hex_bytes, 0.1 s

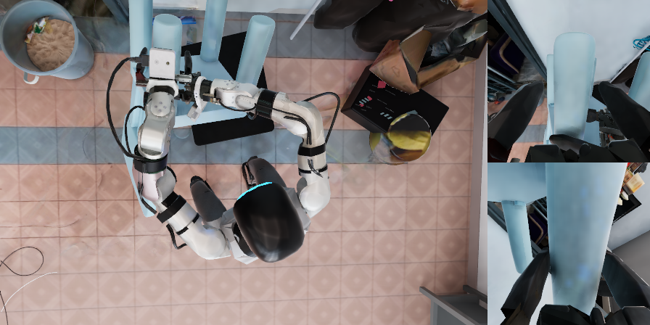R -121 836 157, -95 26 17, -31 -72 -62, 64. L -105 755 198, 0 54 84, 99 9 -6, 82. Camera 1801, 9 99 -5, 100 -9 0

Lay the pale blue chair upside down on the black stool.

800800800800800800B758058008317FD80980400A
